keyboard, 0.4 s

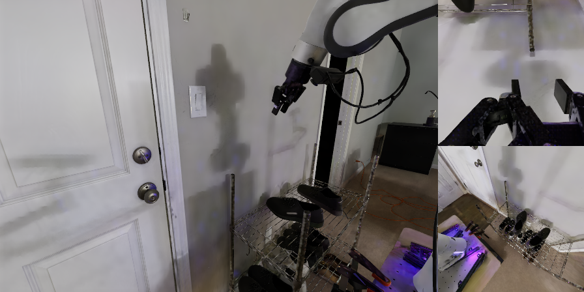R 215 49 638, -24 86 45, -82 7 -57, 43. Camera 533, -1 27 96, 100 3 0

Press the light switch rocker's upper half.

> a41 r21 w7 i3 q1 j3 x8
